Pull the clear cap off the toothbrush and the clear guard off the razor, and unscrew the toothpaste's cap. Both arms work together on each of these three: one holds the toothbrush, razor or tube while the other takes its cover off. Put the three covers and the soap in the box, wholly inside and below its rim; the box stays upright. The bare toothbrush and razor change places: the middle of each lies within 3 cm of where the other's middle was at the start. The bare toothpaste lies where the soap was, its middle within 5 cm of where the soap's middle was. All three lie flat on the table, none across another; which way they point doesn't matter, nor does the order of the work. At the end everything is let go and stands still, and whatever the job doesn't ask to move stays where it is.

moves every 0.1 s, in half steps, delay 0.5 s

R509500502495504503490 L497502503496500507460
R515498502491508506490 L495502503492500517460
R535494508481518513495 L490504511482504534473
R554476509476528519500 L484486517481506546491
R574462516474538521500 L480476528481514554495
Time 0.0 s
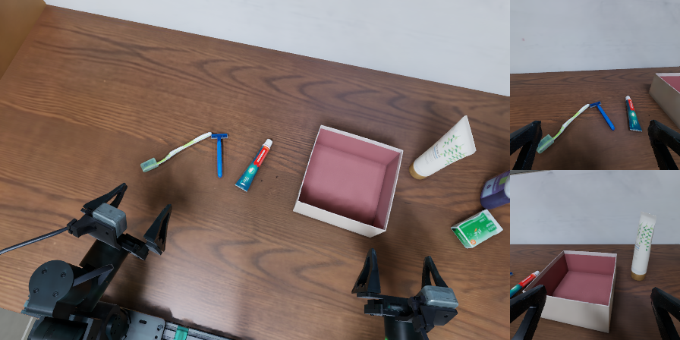C571 R564642262512508599599508487094 L455643288542512590591495458094

R584462522475544523500 L480480534479522557500
R591474526473548523500 L478486543478530553500
R596480529472550521500 L479488549480536551500
R603488532474550519500 L477494555480540542500
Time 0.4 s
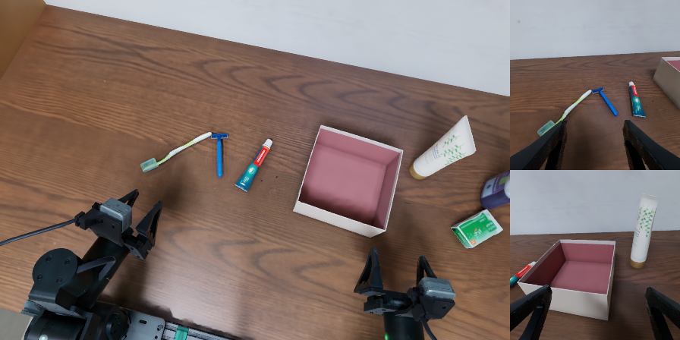C571 R566647262514520597598511483084 L454649288540527588591498459049

R608494534474550519500 L474498560481544538500
R612508535473550517500 L467508566483546529500
R613516537475550515500 L464514569485548522500
R616530532474550513500 L458528569485550512500
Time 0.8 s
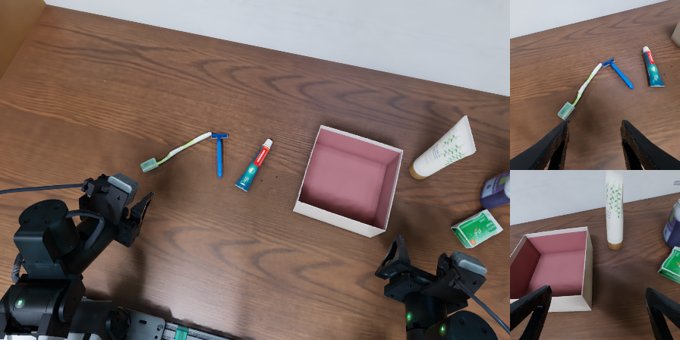C571 R577647266528544585591516461084 L449651293535555576587511452046

R617536530473550509500 L456530569489550507500
R616548524475550506500 L453540566492548500500
R612556519474548504500 L454546561494548493500
R592544512482540503500 L461536551502540491500
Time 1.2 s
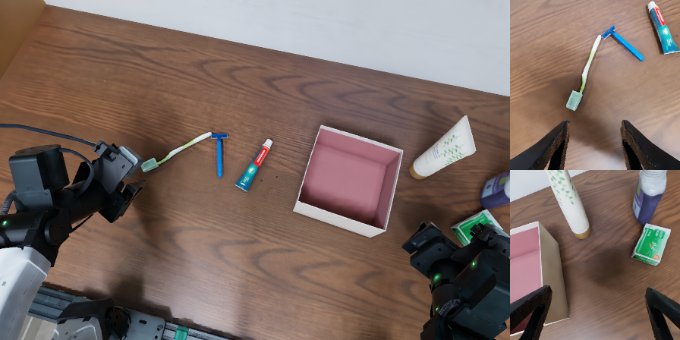C571 R592654271539566564577514438084 L443657301535576554575512435046

R574528508489532499500 L472524542508532492500
R551500508499522494500 L489502530513522493500
R537486509502516493500 L496490524513514495500
R527478510504510493500 L499484519511508495500
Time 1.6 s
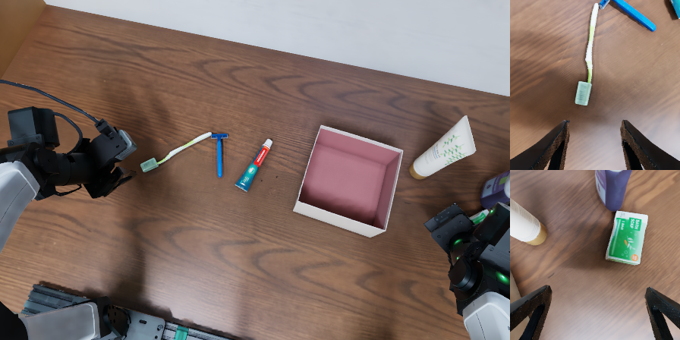C571 R608666275544581539561505421084 L434667310542585532561500421046

R525478510505508495500 L498486517509506496500
R523480509505508495500 L498486517507504496500
R523480509505508495500 L498486517507502496500
R518484508503506495500 L497490513505502497500
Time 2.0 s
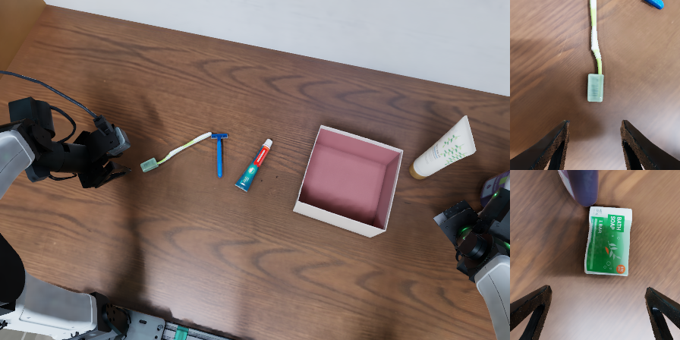C571 R616674275546585525550498414084 L430674314548584524550496413046

R511490503 L500496506
R506498500
hold
hold
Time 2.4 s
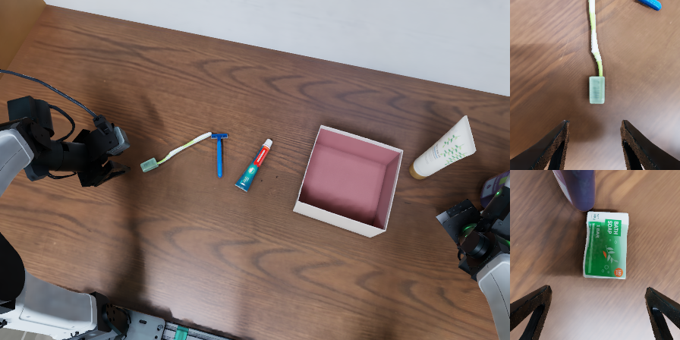C571 R617673275547585525549499413084 L430673315549583525548498412046

hold
hold
hold
R510508506 L507510502
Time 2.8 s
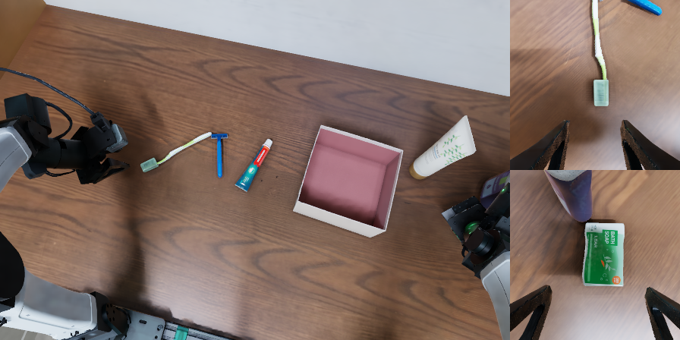C571 R619672276549584525547499412084 L430672316551582526547499412046

R519518510 L516520506
R541542516500502500500 L537544507
R557558523 L555566507496502499500
R554568519500500500500 L562582491489500497500
R541570514 L551584481485498498500
R518550512 L529562478487494499500
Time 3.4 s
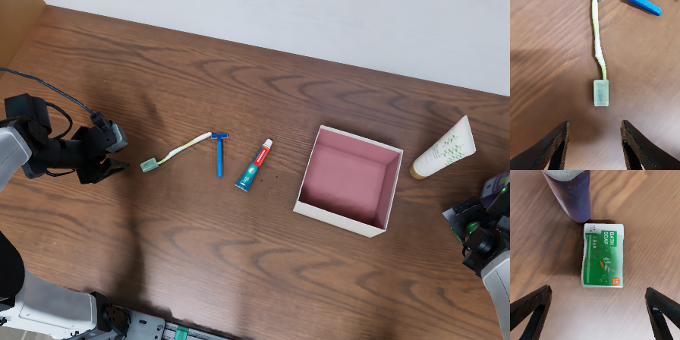C571 R620672276549584524546498411084 L430672317551582527547500412046

R505532511500494502500 L515546480488494501500
R497514511502492501500 L507530480490496501500
R497506511502492501500 L506524482492496502500
R494504510502492501500 L506520482494498501500
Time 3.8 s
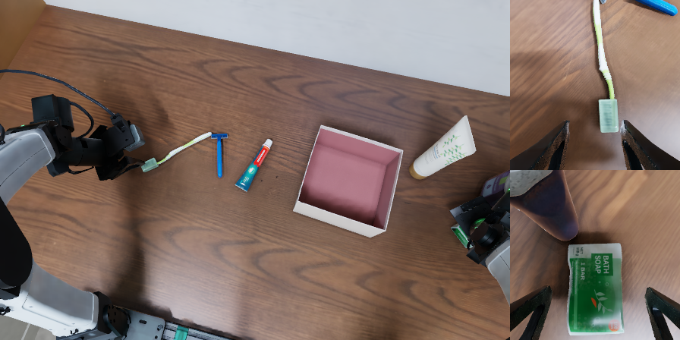C571 R629682278551583522542498409084 L436680321551581528544503410046

R494504508500492502500 L506518482494498501500
R494504508500492502500 L507518480492498502500
R494504508500494502500 L506518482492498502500
R494504508500494502500 L505514486494498501500
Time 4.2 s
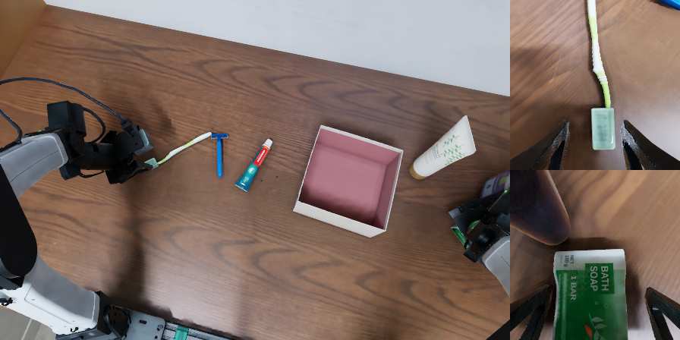C571 R632687279551583521541498409084 L439685320552581527545501411046

R495502505 L502508493
R497500505 L501506496
hold
hold
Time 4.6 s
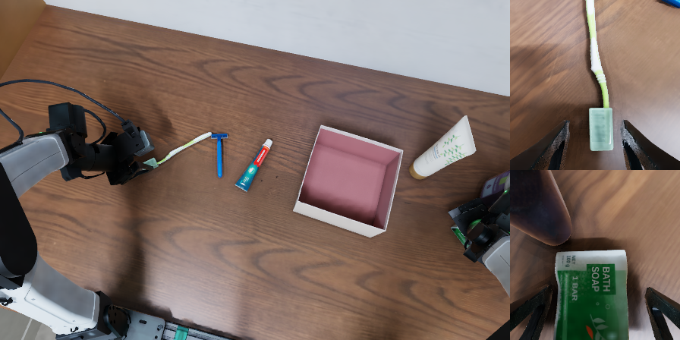C571 R632687279551583522542498409084 L439686319552581526545500411046

hold
L500504500
L500506502
L500510502
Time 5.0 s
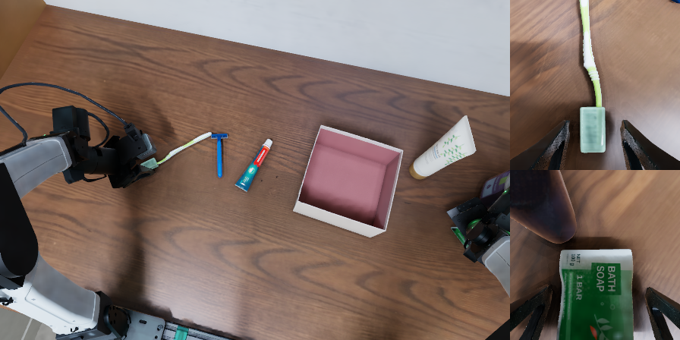C571 R631688280550584523544498410084 L439687318551582525546498411046

L503512503
R500500500500500500494 L502508501500500500494
R500500500500500500494 L502504500500500500494
R500500500500500500488 L500502500500500500488
R500500500500500500488 L500500500500500500488
